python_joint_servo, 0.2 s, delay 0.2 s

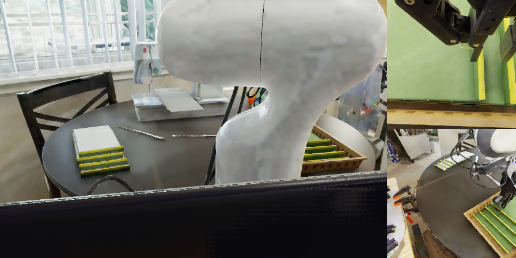R joints -22 31 -7 -118 8 149 52, 508 -287 57, -1 1 -100, -100 -8 1, 27. Camera -407 143 433, 93 -14 -34, -15 -99 0
arm.servo_j([-0.384, 0.549, -0.119, -2.066, 0.146, 2.592, 0.899])
arm.gripper.move(0.027)

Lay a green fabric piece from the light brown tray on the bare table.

arm.servo_j([-0.383, 0.560, -0.123, -2.054, 0.151, 2.610, 0.920])
